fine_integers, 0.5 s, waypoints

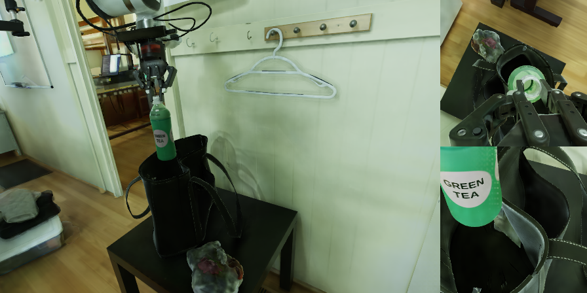R 566 167 70, -28 -19 -94, -46 89 -5, 27. Camera 80 -410 191, 75 55 -38, 56 -82 -8
56642,16737,7016,6494,-27414,1761,2709

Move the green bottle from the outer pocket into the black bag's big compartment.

54294,16323,-13741,8006,-27102,1801,17
